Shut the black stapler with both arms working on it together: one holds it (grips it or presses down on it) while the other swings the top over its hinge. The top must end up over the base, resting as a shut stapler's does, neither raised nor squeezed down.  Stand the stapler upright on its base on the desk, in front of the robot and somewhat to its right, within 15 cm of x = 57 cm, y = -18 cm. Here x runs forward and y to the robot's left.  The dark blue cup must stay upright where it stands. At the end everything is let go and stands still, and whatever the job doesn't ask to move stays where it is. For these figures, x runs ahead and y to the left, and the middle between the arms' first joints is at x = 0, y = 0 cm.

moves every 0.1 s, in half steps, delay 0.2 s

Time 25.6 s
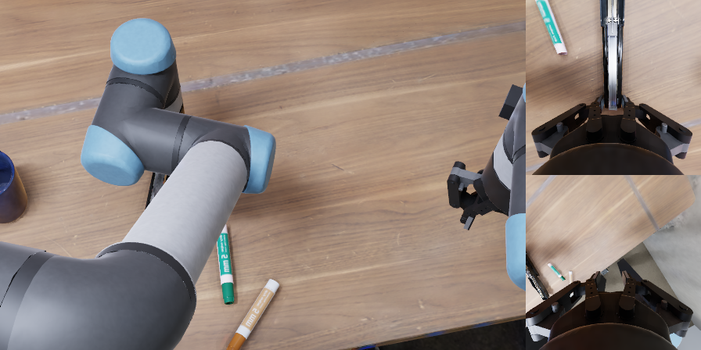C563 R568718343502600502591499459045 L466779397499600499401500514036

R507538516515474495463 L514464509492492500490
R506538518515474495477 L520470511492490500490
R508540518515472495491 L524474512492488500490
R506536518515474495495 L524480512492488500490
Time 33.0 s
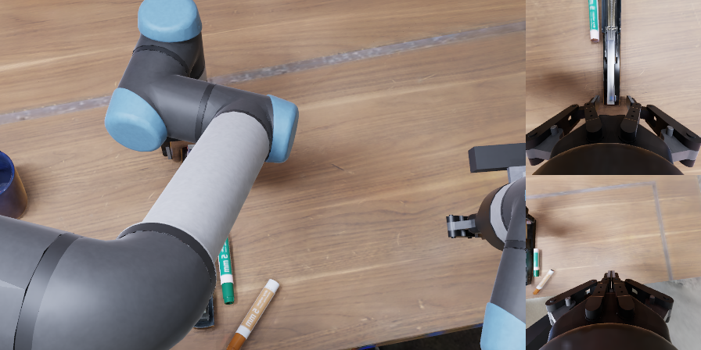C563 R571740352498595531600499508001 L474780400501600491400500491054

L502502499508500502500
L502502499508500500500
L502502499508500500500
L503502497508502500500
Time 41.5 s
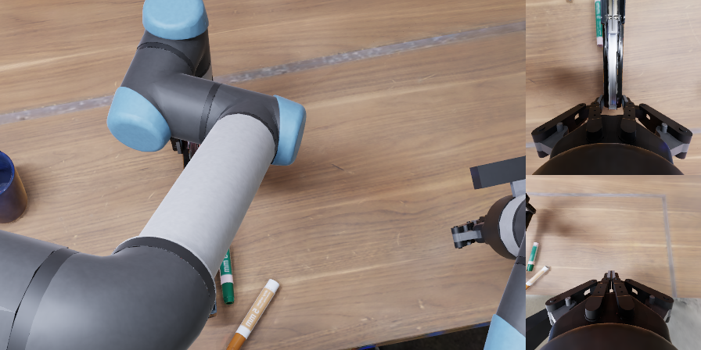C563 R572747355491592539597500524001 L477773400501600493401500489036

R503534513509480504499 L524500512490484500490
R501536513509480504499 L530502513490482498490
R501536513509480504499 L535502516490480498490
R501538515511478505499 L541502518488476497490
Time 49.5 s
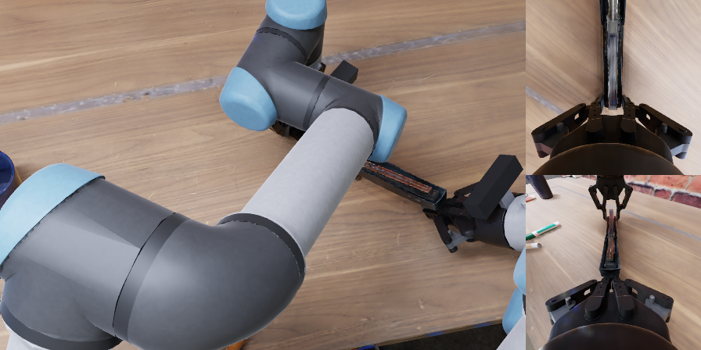C563 R563776376445571544562500578001 L513783415500600500438500422036

L499512498
L500500500
hold
L500498500
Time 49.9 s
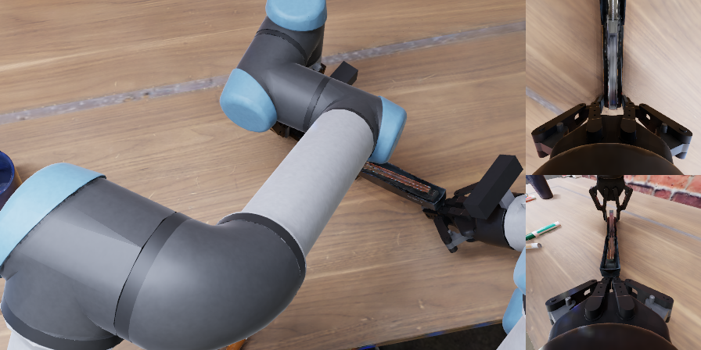C563 R563776376445571544562500578001 L513783415500600500438501422036

hold
L500498500497500495514
L500498500492500492514
L500496500482500479514
L498496500474500469514
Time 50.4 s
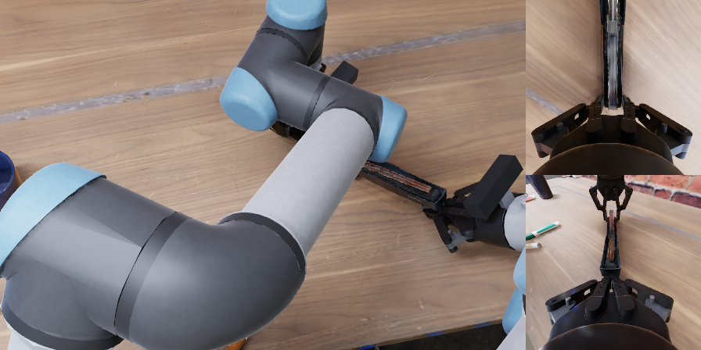C563 R563776376445571544562500578001 L514783415501600499438500422036

L498494500468500462514
L498494500465500455500
L498494500464500453500
L498494501462500452500
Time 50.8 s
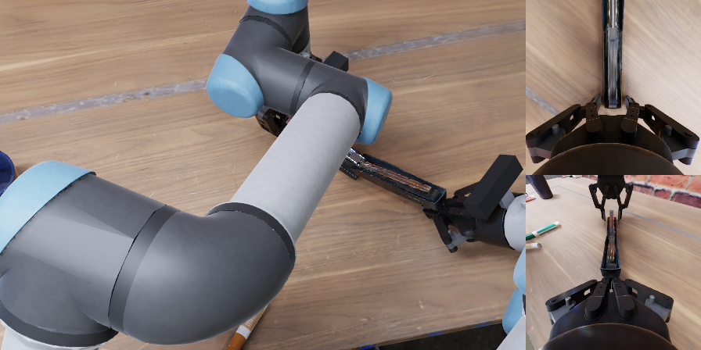C563 R563776376445571544562500578001 L514782415516598487437500422050

L498494501462500452500
L498494501462500452500
L498494501462500452500
L498494501462498450500
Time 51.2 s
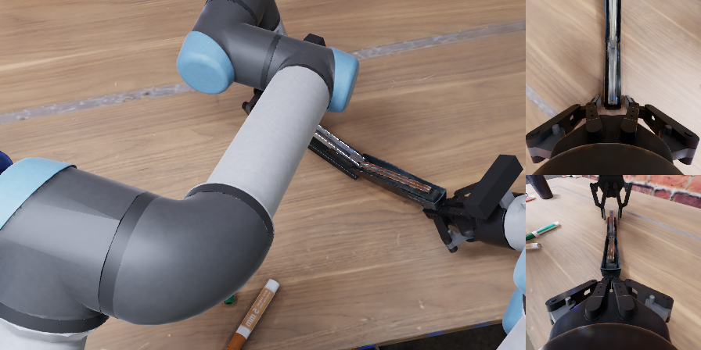C563 R563776376445571544562500578001 L514782415533591473437500422050

L496496501462498450500
L496496501462498450500
L496496501472498463500
L497498503479500475500
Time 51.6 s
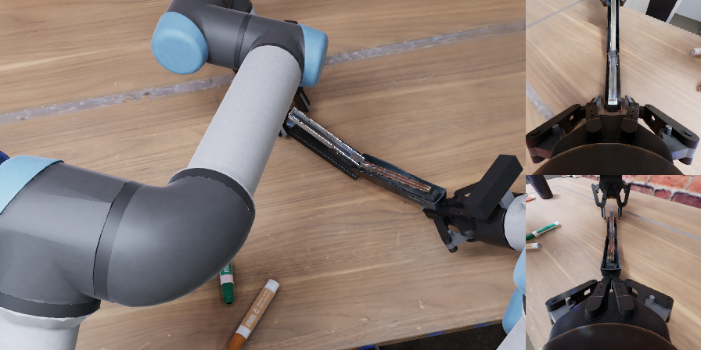C563 R563776376445571544562500578001 L514781415550577460437500422050

L497498503489500485500
L498500501494500492500
hold
hold
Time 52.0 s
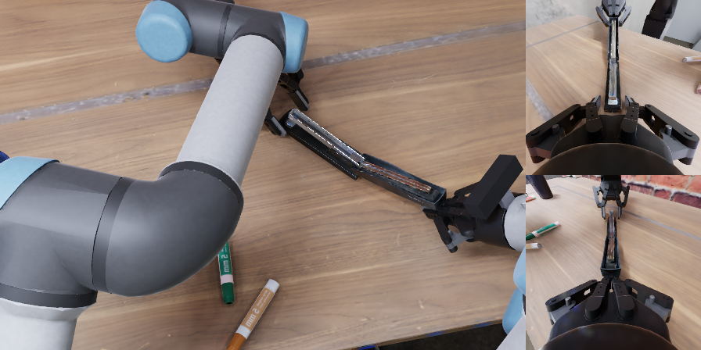C563 R563776376445571544562500578001 L514781415558567454438500422050

hold
hold
L498500500501500502460
L498500500501500502460
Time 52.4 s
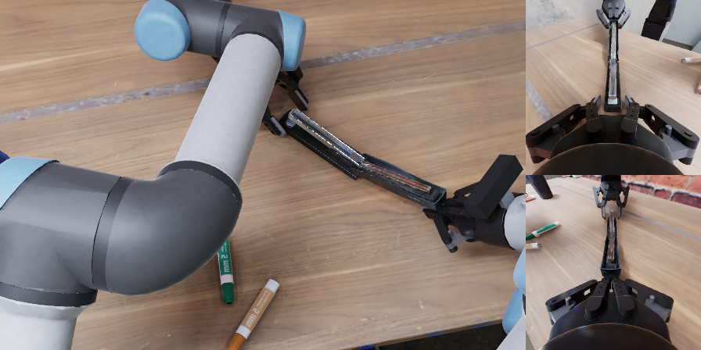C563 R563776376445571544562500578001 L514781415559566453438500422050

L500500500501500502460
hold
L502496500500500500460
L502496500500500500465
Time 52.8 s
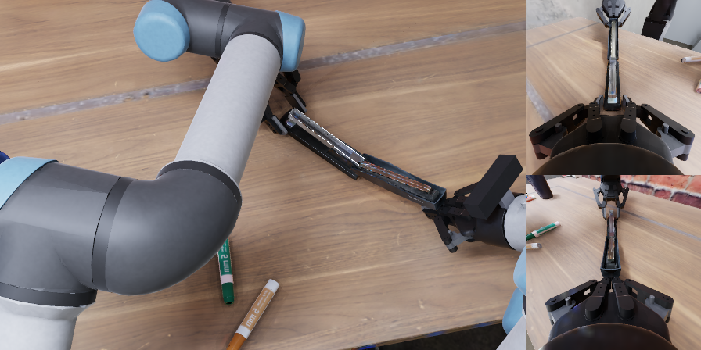C563 R563776376445571544562500578001 L513781415558567454438500422035

L502496500500500500465
L502496500500500500465
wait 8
R492472508
R482444514
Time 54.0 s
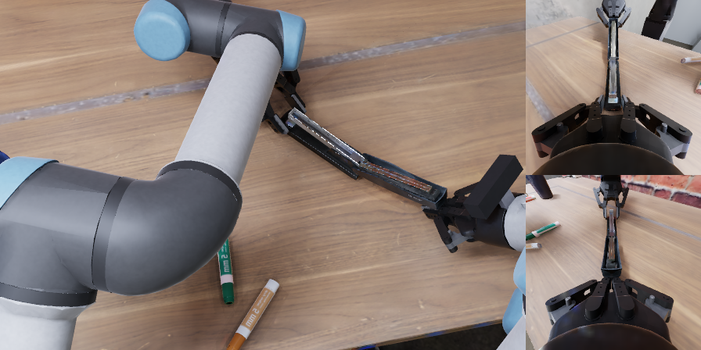C563 R563776376445571544562500578001 L513781415558567454438500422035

R470422524
R460408530
R451410536
R446416539
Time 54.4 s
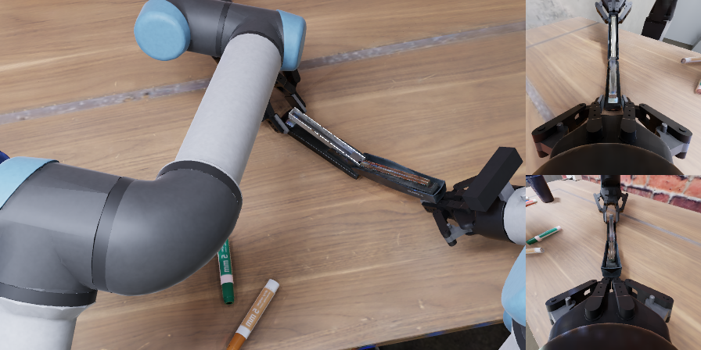C563 R561770377445571544562500578001 L514781415558567454438500422035

R448432537
R451446534
R456458531
R458466529
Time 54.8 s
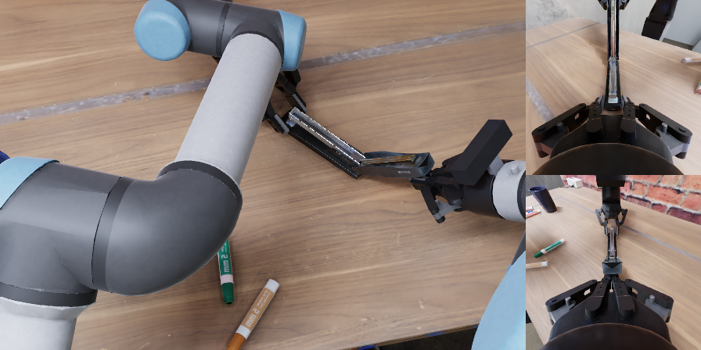C563 R555761382445571544562500578001 L514781415558567454438500422035

R460474530
R462478530
R462480530
R462484530
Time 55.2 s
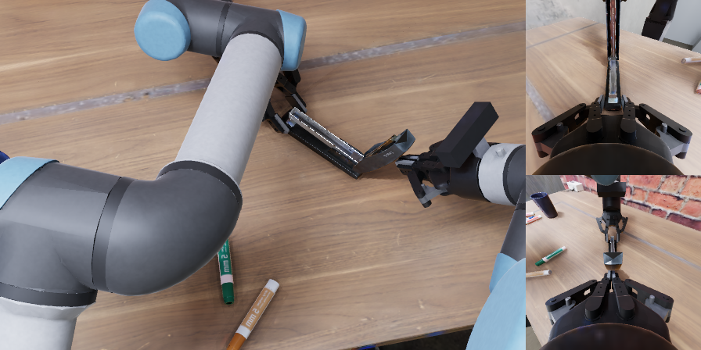C563 R551757385445571544562500578001 L514781415558567454438500422035

R462488530
R460490532
R460494532
R460496532
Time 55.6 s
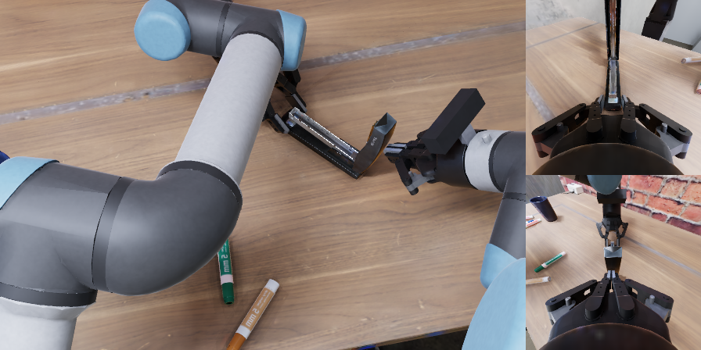C563 R546755388445571544562500578001 L514781415558567454438500422035

R460500532
R460502532
R460504532
R462506530
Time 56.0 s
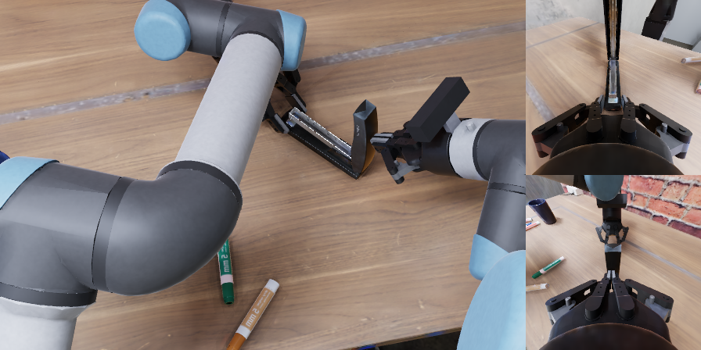C563 R542754392445571544562500578001 L514781415558567454438500422035

R462510530
R462512530
R462516530
R465516529
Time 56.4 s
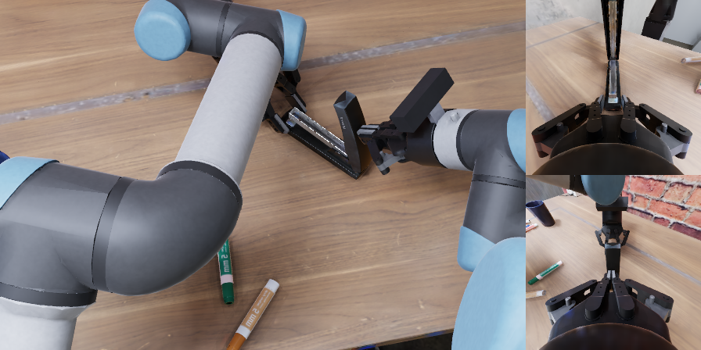C563 R538755395445571544562500578001 L514781415558567454438500422035

R465520529
R465522529
R465524529
R469524526
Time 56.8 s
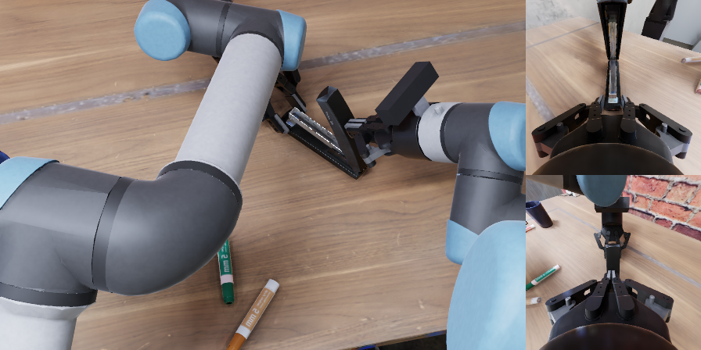C563 R534756399445571544562500578001 L514781415558567454438500422035

R469526526
R469528526
R467530525
R467534525
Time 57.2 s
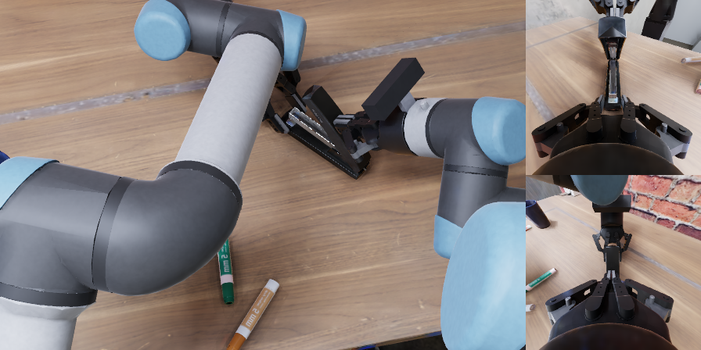C563 R530759402445571544562500578001 L514781415558567454438500422035

R468536523
R470536522
R473538520
R475540519
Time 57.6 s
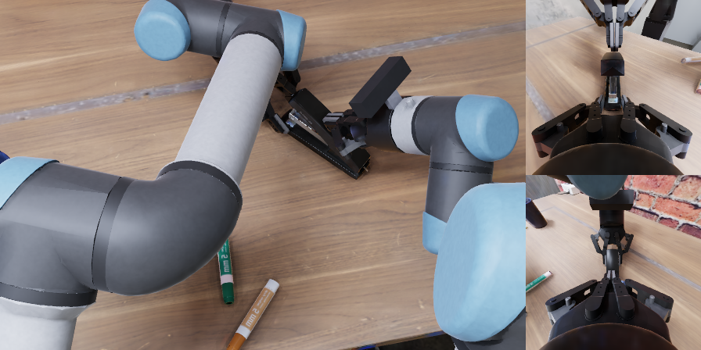C563 R526763404445571544562500578001 L514781415558567454438500422035

R477540519
R480542516
R482544514
R483542510
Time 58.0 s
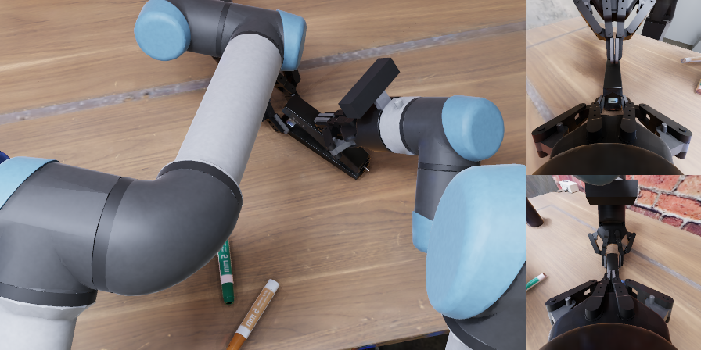C563 R524767407445571544562500578001 L514781415558567454438500422035

R486538509
R490528506
R493520504
R495500503
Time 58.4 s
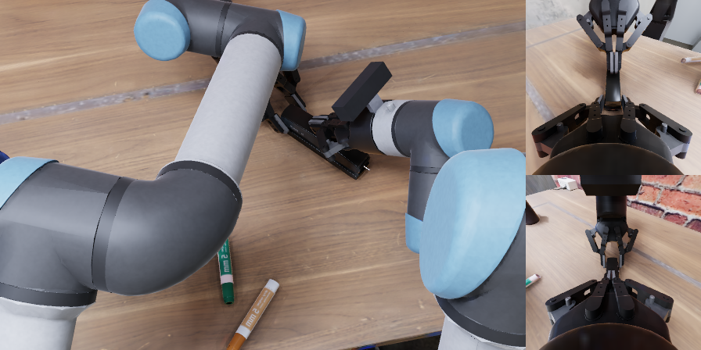C563 R522771408445571544562500578001 L513781415558567454438500422035

R496482501
R503460495
R513440489
R513448489
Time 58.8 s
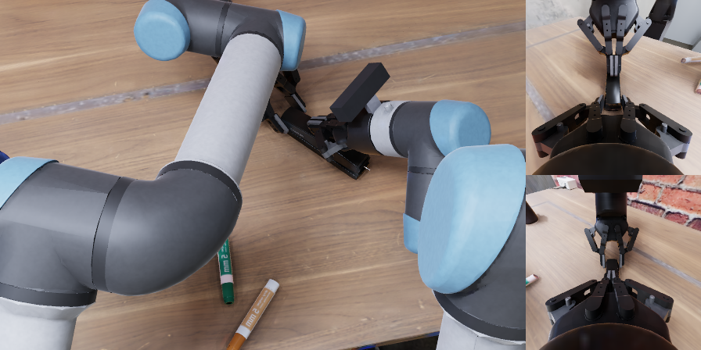C563 R522771408445571544562500578001 L513781415558567454438500422035

R511462490
R506478493
R503488497
R502494499
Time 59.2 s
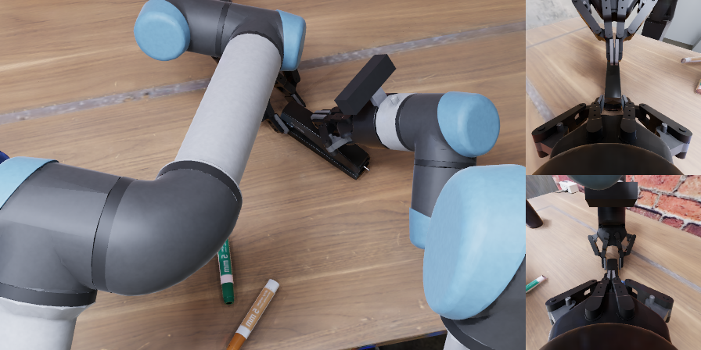C563 R523765407445571544562500578001 L513781415558567454438500422035

R500498498
hold
hold
hold
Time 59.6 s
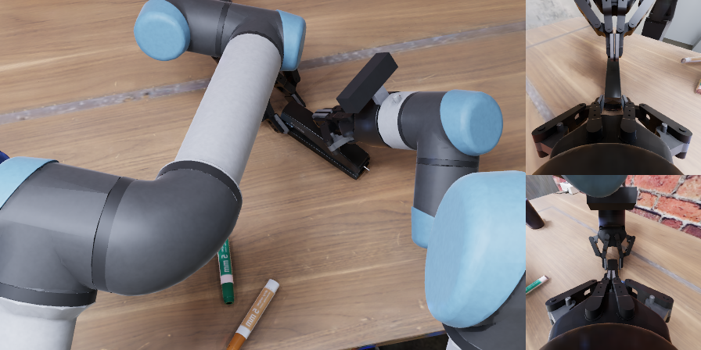C563 R524764407445571544562500578001 L513781415558567454438500422035

hold
R505492497502500500540 L500500500500500500524
R510482494502500500540 L500500500500500500524
R515472489500500500540 L500500500500500500524
R527448480500500500540 L493472504500500500524
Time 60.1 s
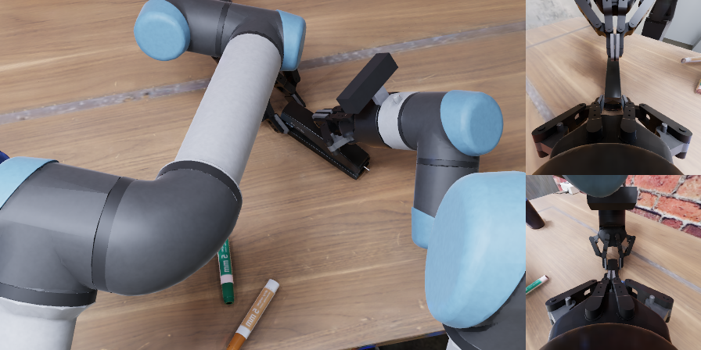C563 R524763406445571544562500578006 L513781415558567454438500422036

R538426470500500500540 L485444511500500500524
R548408462500500500533 L470402524500500500509
R554396455500500500519 L457366533
R543418465500500500519 L462384530
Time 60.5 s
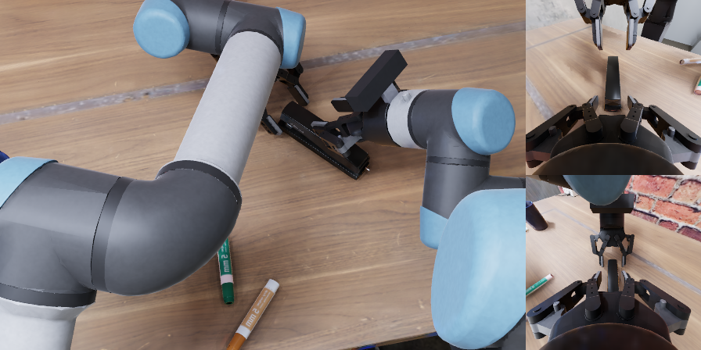C563 R527757404445571544562500578041 L513777416558567453438500422059

R531442474500500500511 L470412522
R518466486 L480446514
R508482492 L488470507
R503492497 L490484506
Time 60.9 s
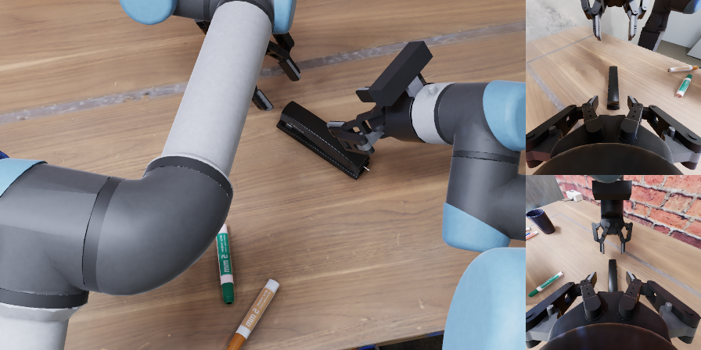C563 R532748400444571544562500578060 L509765419558567453438499422059

R502496499 L493490504
L495494503
L498496501
hold
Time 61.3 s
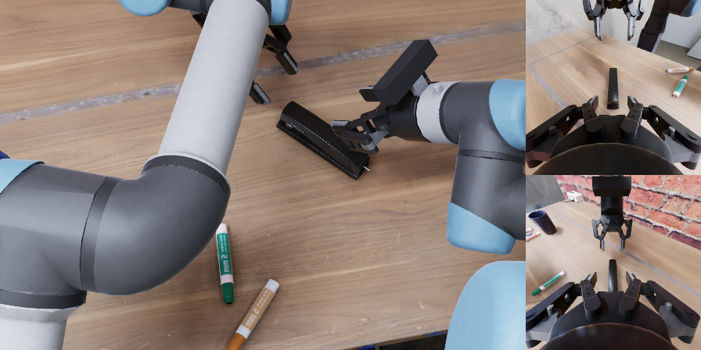C563 R533746399444571544562500578060 L508763420558567454438500422059

hold
hold
hold
hold
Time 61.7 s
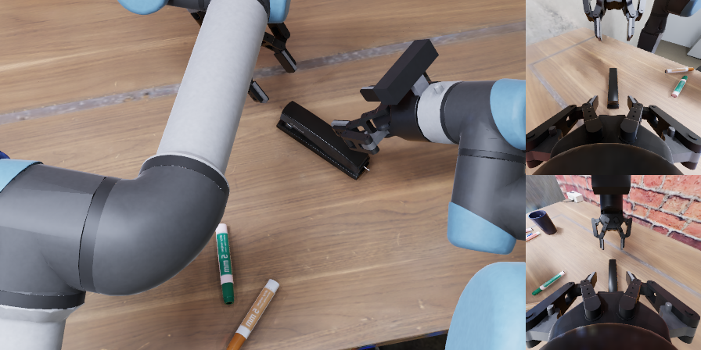C563 R533746399445571544562500578060 L508763420558567454438500422059

L500504498
hold
hold
hold
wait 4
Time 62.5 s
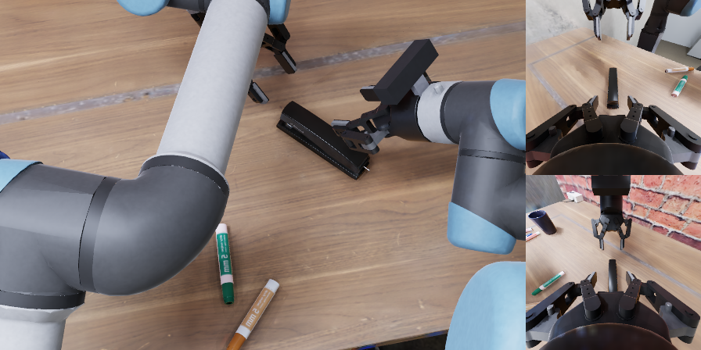C563 R533746399445571544562500578060 L508763420558567454438500422059

hold
hold
hold
hold
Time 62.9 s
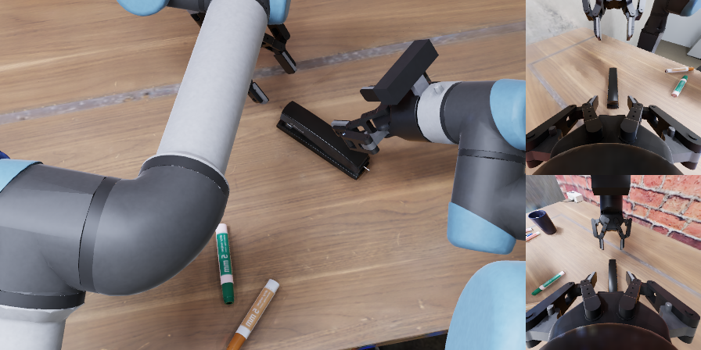C563 R533747399444571544562500578060 L508763419558567454438500422059

hold
hold
hold
hold
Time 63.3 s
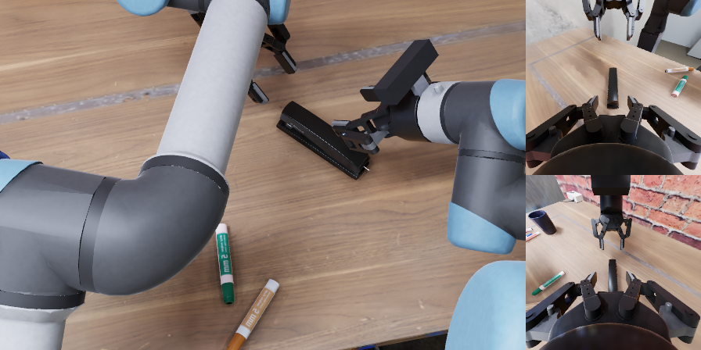C563 R533747399444571544562500578060 L508763420558567454438500422059

done
